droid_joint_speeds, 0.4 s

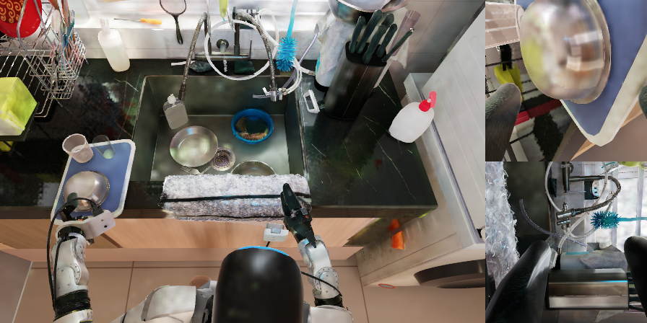R joints 4 -18 11 -35 -70 -6 24, 303 -60 106, 89 46 -1, 2 0 100, 46. L joints 35 55 39 -2 23 -2 -33, 209 467 55, 74 36 -57, -51 -26 -82, 78. Camera -23 20 836, 49 5 -87, 12 -99 2

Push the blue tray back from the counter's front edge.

[0.00, 0.00, 0.00, 0.00, 0.00, 0.00, 0.00, 0.40, -0.14, 0.07, -0.10, 0.08, 0.01, 0.05, -0.01, 0.00]
